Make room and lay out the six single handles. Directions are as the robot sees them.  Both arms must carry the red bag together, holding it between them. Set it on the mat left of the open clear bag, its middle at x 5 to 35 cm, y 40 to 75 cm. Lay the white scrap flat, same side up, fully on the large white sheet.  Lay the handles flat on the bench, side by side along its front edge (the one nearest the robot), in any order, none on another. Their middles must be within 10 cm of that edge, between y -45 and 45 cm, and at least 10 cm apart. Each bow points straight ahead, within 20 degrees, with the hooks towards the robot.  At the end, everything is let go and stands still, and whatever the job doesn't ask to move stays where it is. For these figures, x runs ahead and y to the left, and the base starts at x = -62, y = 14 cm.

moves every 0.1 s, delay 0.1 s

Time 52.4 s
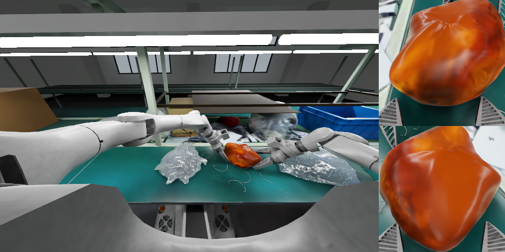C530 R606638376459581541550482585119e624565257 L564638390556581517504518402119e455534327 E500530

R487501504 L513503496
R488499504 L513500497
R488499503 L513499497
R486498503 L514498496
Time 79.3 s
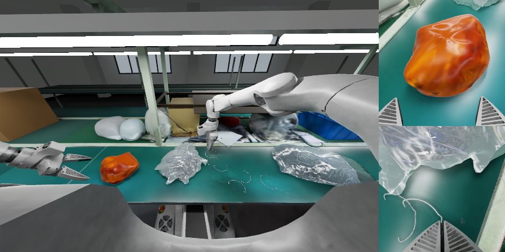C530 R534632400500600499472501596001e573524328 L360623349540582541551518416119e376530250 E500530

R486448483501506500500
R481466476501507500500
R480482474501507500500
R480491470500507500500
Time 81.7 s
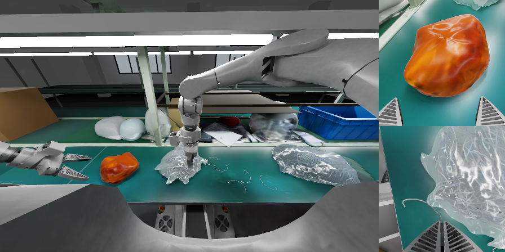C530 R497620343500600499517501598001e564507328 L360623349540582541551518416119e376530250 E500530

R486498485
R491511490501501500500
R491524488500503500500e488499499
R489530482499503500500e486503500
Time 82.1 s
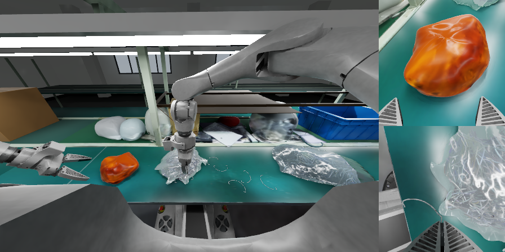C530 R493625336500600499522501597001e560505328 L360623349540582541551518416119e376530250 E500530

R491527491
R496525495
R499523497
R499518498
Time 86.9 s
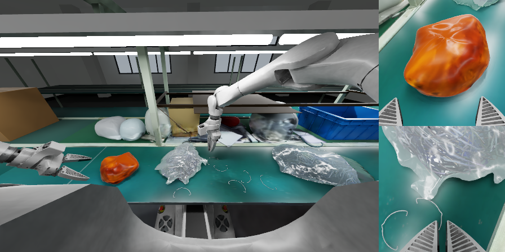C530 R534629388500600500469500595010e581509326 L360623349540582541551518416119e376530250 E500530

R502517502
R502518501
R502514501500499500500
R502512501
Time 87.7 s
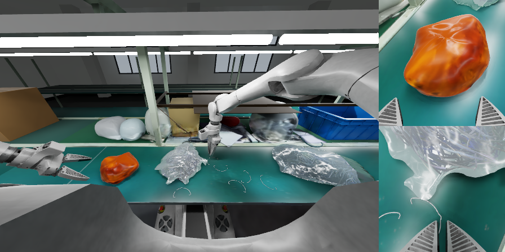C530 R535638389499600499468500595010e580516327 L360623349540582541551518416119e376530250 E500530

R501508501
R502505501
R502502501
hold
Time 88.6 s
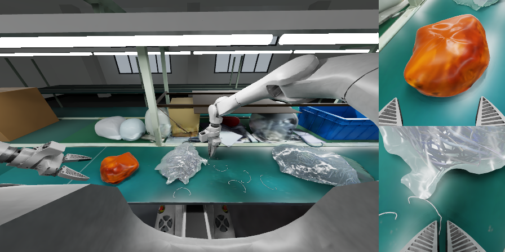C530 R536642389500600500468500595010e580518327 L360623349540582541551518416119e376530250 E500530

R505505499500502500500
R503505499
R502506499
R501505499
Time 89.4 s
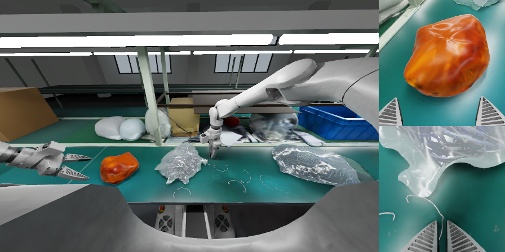C530 R537645389500600500469500595010e581520327 L360623349540582541551518416119e376530250 E500530

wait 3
R501501500500501500489
R501501500500501500489
hold
hold
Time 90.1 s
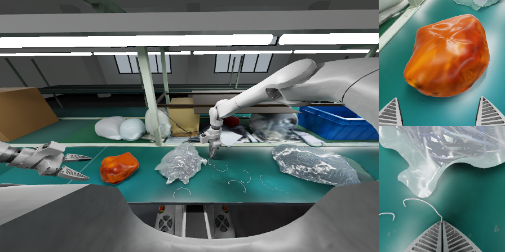C530 R537645389500600500469500595000e581519327 L360623349540582541551518416119e376530250 E500530

hold
R507498492
R514495485
R511487487
R503479497
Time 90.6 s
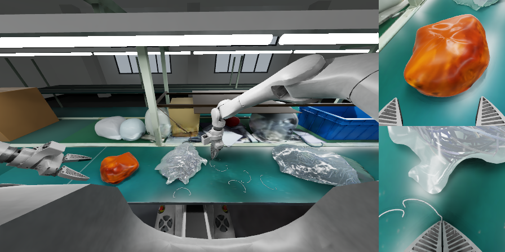C530 R541644385500600499470501595000e585515326 L360623349540582541551518416119e376530250 E500530

R500469488501504500500
R502463472500509500500
R504474467501511500500
R505489468501511500500
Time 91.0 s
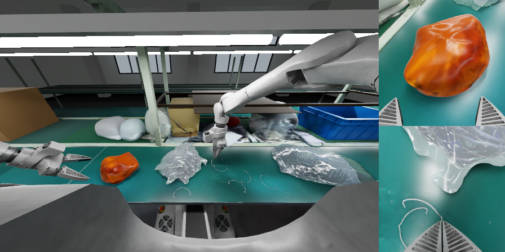C530 R542634375500600500480500598000e590507323 L360623349540582541551518416119e376530250 E500530

R504496466500511500500e520498490
R503499467500511500500e519503491
R505504464500511500500
R505506464500510500500
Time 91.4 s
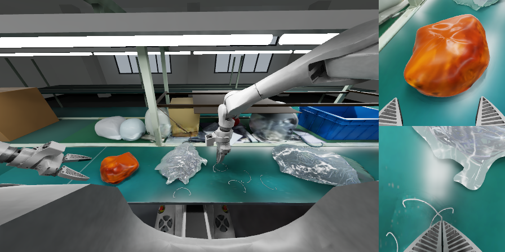C530 R544634361500600500495500600000e597506319 L360623349540582541551518416119e376530250 E500530

R504506465500511500500
R504507464500511500500
R504508464499510500500
R504508468499509500500e514517492
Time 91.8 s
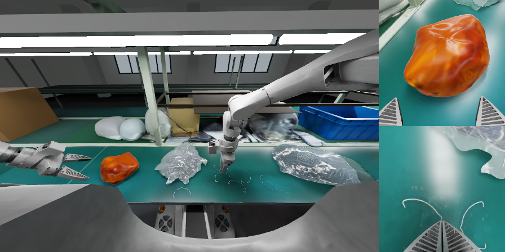C530 R545637347500600500511500599000e603509316 L360623349540582541551518416119e376530250 E500530

R503506474500508500500e512515493
R503506477499506500500
R502504482500505500500
R500502487500504500500
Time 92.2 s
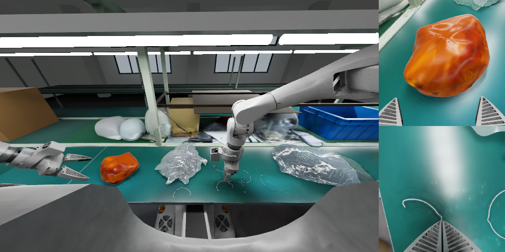C530 R547640339500600500521500598000e607513314 L360623349540582541551518416119e376530250 E500530

R500501489500503500500
R499501493e501494499
R499503496e499493500
R497503502
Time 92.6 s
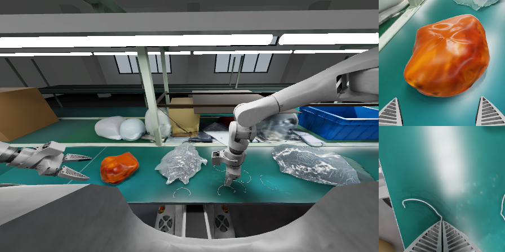C530 R547641335501600500524500597000e608514313 L360623349540582541551518416119e376530250 E500530

R497505503
R498506502
R498506501
R498503501
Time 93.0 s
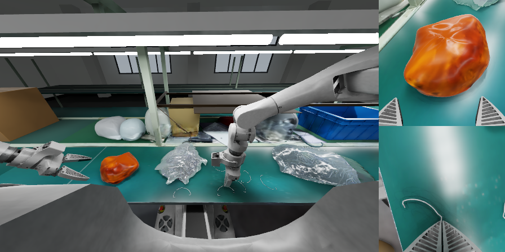C530 R547643335501600500523500597000e607514314 L360623349540582541551518416119e376530250 E500530

R499501502
R499500502
hold
hold
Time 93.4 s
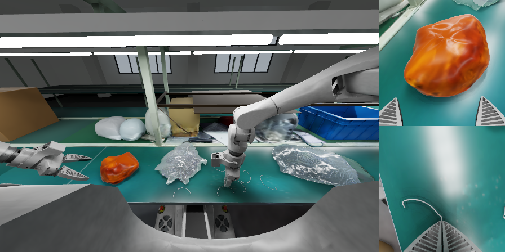C530 R547644335500600500523500597000e607514314 L360623349540582541551518416119e376530250 E500530

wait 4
R500500500500500501514
R500500500500500501511
R500500500500500500510
R499499500
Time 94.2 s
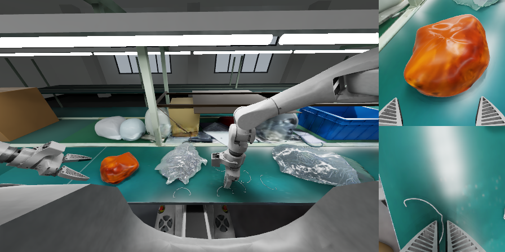C530 R547644335500600500523500597010e607514313 L360623349540582541551518416119e376530250 E500530

hold
hold
R500489501
R500478500
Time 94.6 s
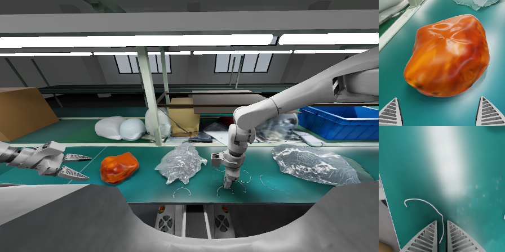C530 R547643335500600500523500597011e608514313 L360623349540582541551518416119e376530250 E500530

R506482502500505500500
R513491503500509500500
R523496503500514500500
R530497503500518499500
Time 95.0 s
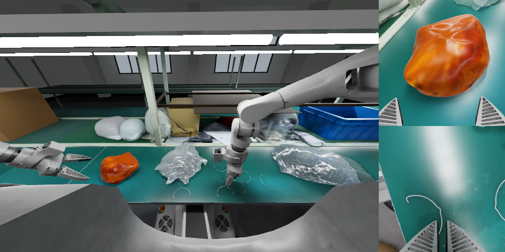C530 R550638335499600500534501594011e611512309 L360623349540582541551518416119e376530250 E500530

R531498504500520499500e518498481
R531500504500520500500
R527500506501518500500
R522502505501516500500
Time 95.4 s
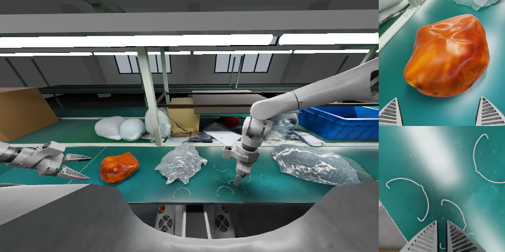C530 R563638336500600499558500582011e618512302 L360623349540582541551518416119e376530250 E500530

R518502504501513500500
R515503503500510501500
R511503503500508501500
R509503502500506500500
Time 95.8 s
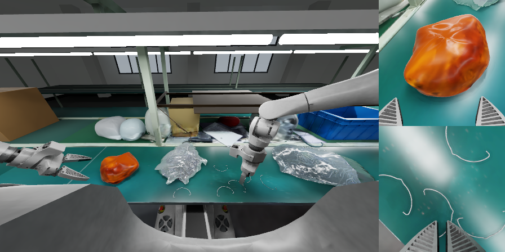C530 R569639337500600500569500572011e621514297 L360623349540582541551518416119e376530250 E500530

R508503501500505500500
R507503501500505500500
R507503501500505500500e502497497
R507503501500505500500e502496497
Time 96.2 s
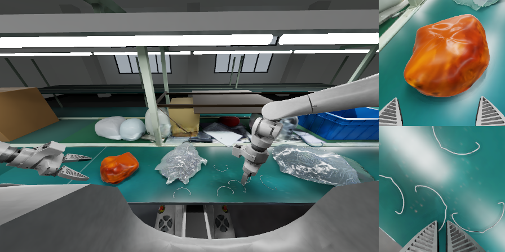C530 R572640337500600499574501568011e623514296 L360623349540582541551518416119e376530250 E500530

R505501503501504500500
R502500503
hold
hold
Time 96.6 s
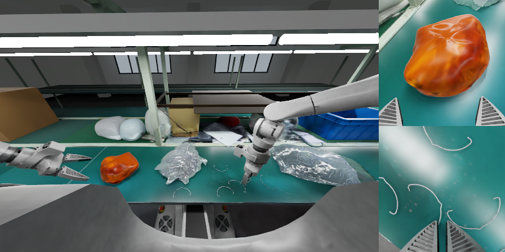C530 R573640338500600500576500565011e623514295 L360623349540582541551518416119e376530250 E500530

hold
R497503503
R494506505
R493507505
R494506505
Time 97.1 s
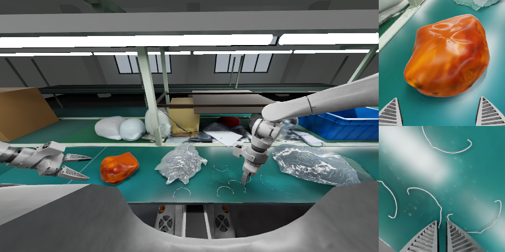C530 R572642339500600500576500565011e622514297 L360623349540582541551518416119e376530250 E500530

R495506504
R496504502
R497504501
R498505501
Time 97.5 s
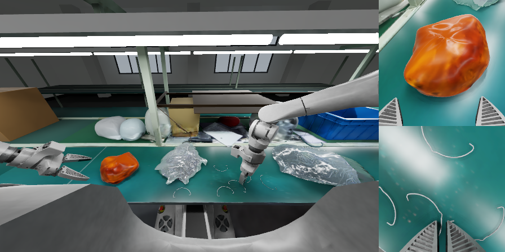C530 R571644340500600500576500565011e621514299 L360623349540582541551518416119e376530250 E500530

R498505501
R499504501
R499503501
R499502501
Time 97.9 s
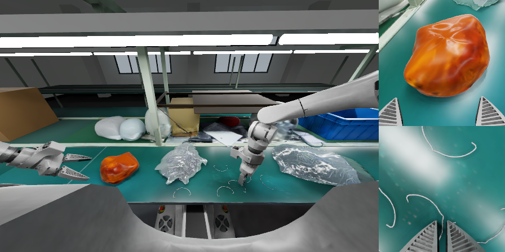C530 R570645340500600500576500565011e620515299 L360623349540582541551518416119e376530250 E500530

R500502502
R500502501
R500502501
hold
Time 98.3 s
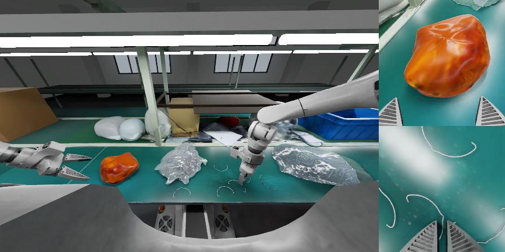C530 R571644339500600500576500565011e621514298 L361622348540582541551518416119e377529249 E500530

hold
hold
hold
R500502501
R499502502
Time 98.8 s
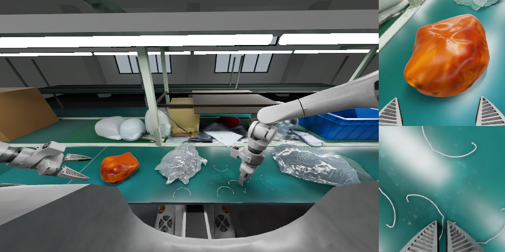C530 R570645340500600500576500565011e620515299 L360623349540582541551518416119e376530250 E500530

R499501502
R500502502
R500502501
R500502502
R499501502500500500489
R499501501500500500489
R500490502
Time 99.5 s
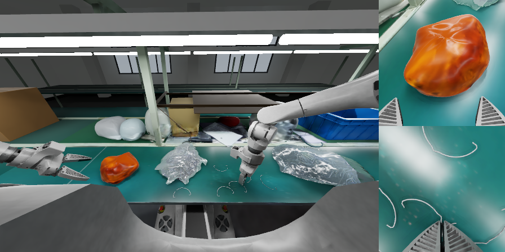C530 R570645340500600499576501565001e620514299 L360623349540582541551518416119e376530250 E500530

R500478502
R503481498500492500500
R505490496501484500500
R505496492500482500500
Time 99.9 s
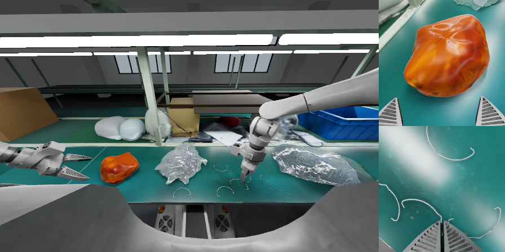C530 R571640340500600500569500573001e621513298 L360623349540582541551518416119e376530250 E500530

R504497492499482500500
R506499492499482500500
R507500491500482500500
R506502491500482500500
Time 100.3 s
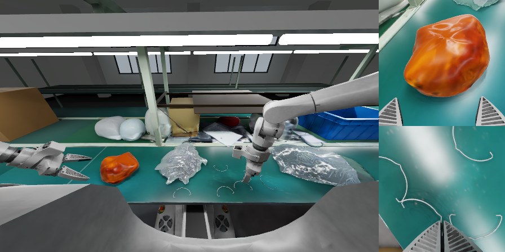C530 R574639337500600500548500588001e623512295 L360623349540582541551518416119e376530250 E500530

R503503493500484500500
R500502496500490500500
R499503499500496500500
R500506500
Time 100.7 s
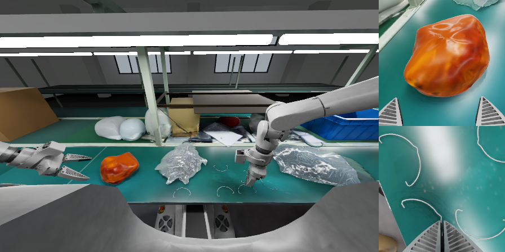C530 R575640335500600500534500594001e624511292 L360623349540582541551518416119e376530250 E500530

R501508499
R502509499
R501508499
R501505499
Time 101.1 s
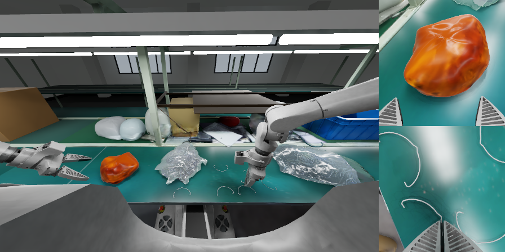C530 R575643335500600500534500594001e624512293 L360623349540582541551518416119e376530250 E500530

R501502500
hold
hold
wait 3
R500501500500500500514
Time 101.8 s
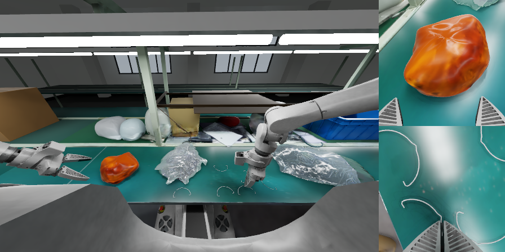C530 R575643335500600500534500594001e624512293 L360623349540582541551518416119e376530250 E500530

R500501500500500500511
R500500500500500500508
hold
hold
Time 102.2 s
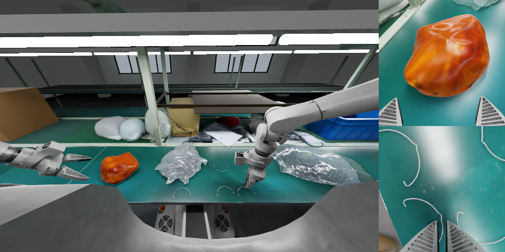C530 R575644335500600500534500594010e624512293 L360623349540582541551518416119e376530250 E500530

hold
R500489500
R500478500
R502482502500504500500
R504492504500509500500
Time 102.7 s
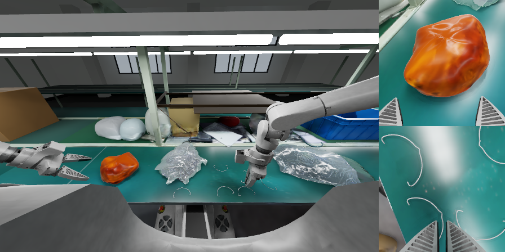C530 R575639334500600500535501594010e624511292 L360623349540582541551518416119e376530250 E500530

R506497506500515500500
R507499506500518500500
R509500505500520499500
R509500504499520499500
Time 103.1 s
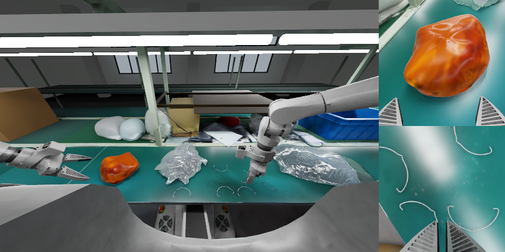C530 R577637337499600501556500583010e625513291 L360623349540582541551518416119e376530250 E500530

R509500504499519500500
R508500506500519500500
R507499506500520500500e500496500
R506499508500520500500e499495501
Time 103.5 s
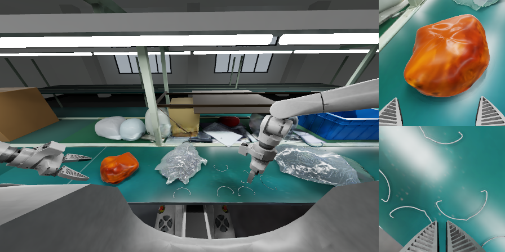C530 R580638338499600499577501563010e625514291 L360623349540582541551518416119e376530250 E500530

R507498512501519499500
R507499511501519500500
R507500508500520500500
R507500508500520500500
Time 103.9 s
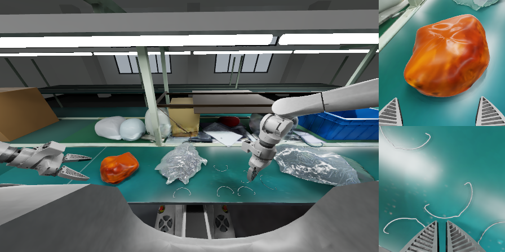C530 R582638341500600499592501540010e626514290 L360623349540582541551518416119e376530250 E500530

R507500509501520500500
R506501508501520500500
R506501509501520500500
R506502509500520500500
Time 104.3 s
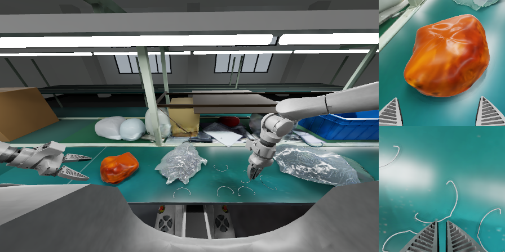C530 R585638344500600500599500513010e626514289 L360623349540582541551518416119e376530250 E500530

R506502508500519500500
R506503506500516500500
R504503503500512500500
R504504503500512500500
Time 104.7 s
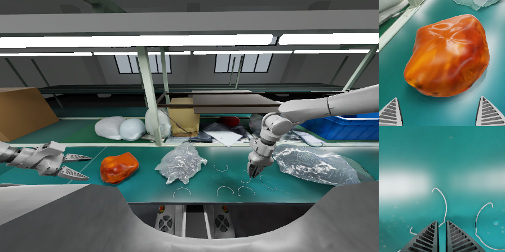C530 R587639347500600500600500490010e627515288 L360623349540582541551518416119e376530250 E500530

R504505503500514500500
R504505503500514500500
R502503501500508500500e499495501
Re499494502
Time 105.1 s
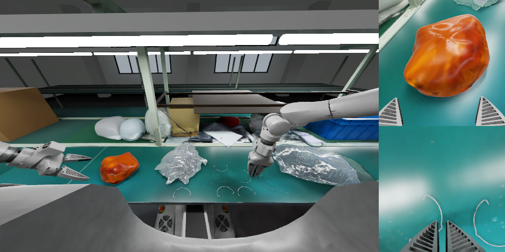C530 R589641347500600500597500474010e627515287 L360623349540582541551518416119e376530250 E500530

R499497503
R498497502
R497498502
R497499501
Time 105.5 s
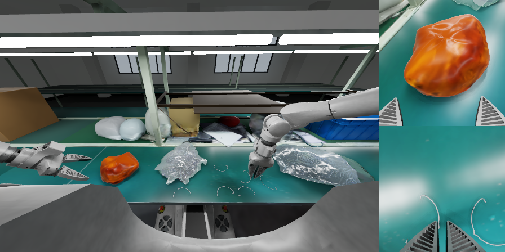C530 R589641348501600500597499474010e627514287 L360623349540582541551518416119e376530250 E500530

hold
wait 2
R499503503500499501500
R499506505
R501508504499498499500
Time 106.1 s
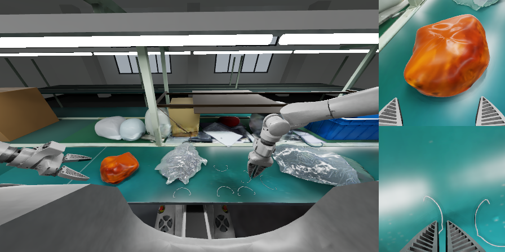C530 R588641349499600501597501474010e627514288 L360623349540582541551518416119e376530250 E500530

R501508503
R501506501
R501506499
R501506499
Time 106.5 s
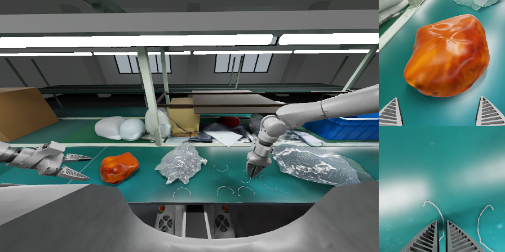C530 R588644350500600500597500475010e625515291 L360623349540582541551518416119e376530250 E500530

R502505500
R502504501
R502503501
R502502501
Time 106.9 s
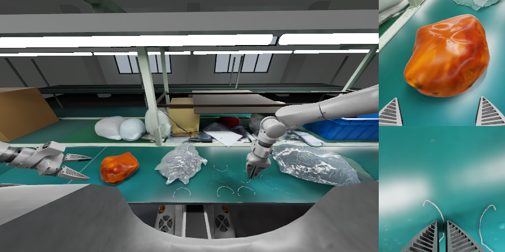C530 R588645350500600500597500475010e625515291 L360623349540582541551518416119e376530250 E500530

R502502501
R502502501
R502502500
R502502500
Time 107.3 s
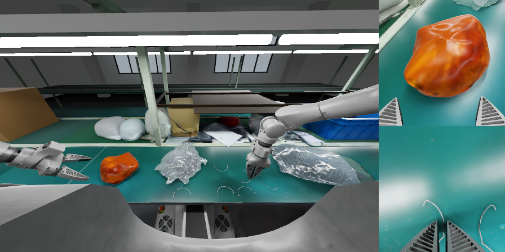C530 R588645350500600500597500475010e625515291 L360623349540582541551518416119e376530250 E500530

R502502500
R502502500
R502502500
R502502500
R502502500
R502502500
R502502500
R502502500
R502502500
R502502500500500500490
R502502500500500500490
R503490500
R502478500
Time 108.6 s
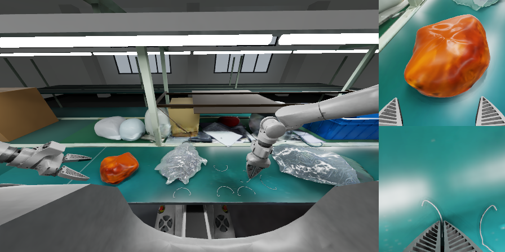C530 R589643349500600500597500475001e626514290 L361622348540582541551518416119e377529249 E500530

R490482498500491500500
R480493495500483500500
R474498493500480500500
R474499493499480500500
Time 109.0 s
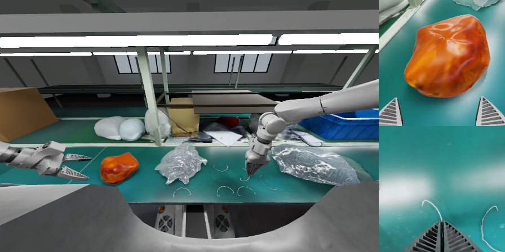C530 R583638349500600501600500492001e625511292 L361622348540582541551518416119e377529249 E500530

R474500492499480500500
R475500491499480500500
R475500490499480500500
R475500491499480499500
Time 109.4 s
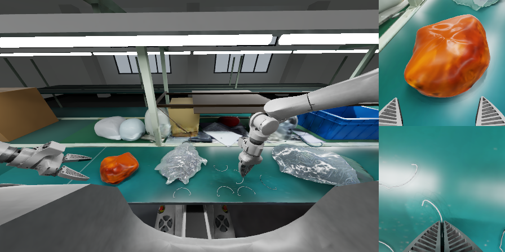C530 R572637347499600501598501520001e621509298 L361622348540582541551518416119e377529249 E500530

R475500491499480499500
R475500491499480500500
R476500491499480500500
R476501491499480499500
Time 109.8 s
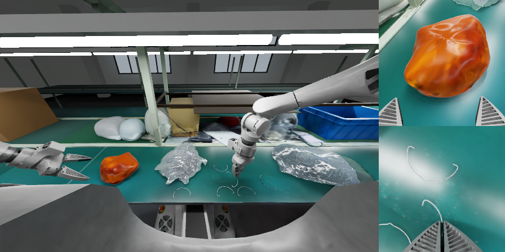C530 R561637345499600501589500545001e616508304 L361622348540582541551518416119e377529249 E500530

R476501491499480499500
R476501491499480499500
R477501491499480499500
R477502491499480499500
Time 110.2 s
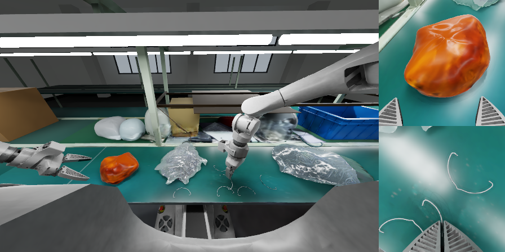C530 R551637343499600501573500568001e609508310 L361622348540582541551518416119e377529249 E500530

R477502491499480499500e484506515
R477502491499480499500e483507514
R478503489498480499500
R477503490499480499500
